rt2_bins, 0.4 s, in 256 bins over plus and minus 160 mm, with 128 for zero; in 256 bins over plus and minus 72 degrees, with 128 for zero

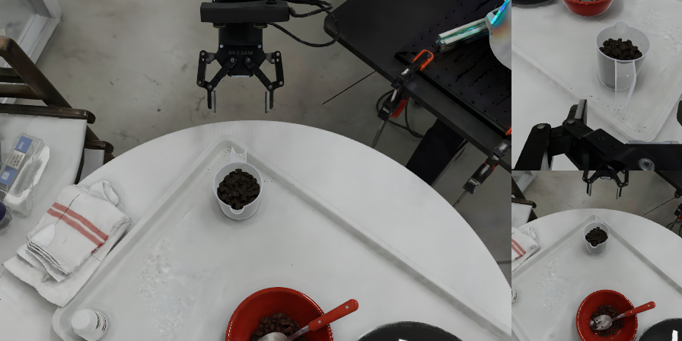R 451 -262 114, 56 59 -59, 73 -69 1, 88. Camera 740 80 831, -29 -31 -90, -73 69 0

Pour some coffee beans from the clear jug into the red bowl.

0 128 128 128 128 128 128 0
